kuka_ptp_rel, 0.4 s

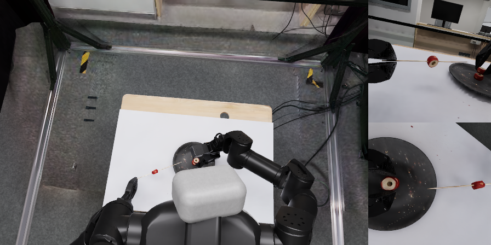R joints -39 -27 77 -83 6 19 54, 318 4 45, -18 42 -89, 93 37 -1, 29. L joints 42 42 -26 -93 -45 7 42, 205 276 76, 91 -20 -35, -38 -16 -91, 1. Camera 41 48 1509, 30 2 -95, 7 -100 1

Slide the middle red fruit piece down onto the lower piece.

R: PTP_REL {A1 0.51, A2 0.25, A3 0.27, A4 -0.25, A5 0.55, A6 0.44, A7 -0.90}
R: GRIP(24.8)
L: GRIP(0.0)
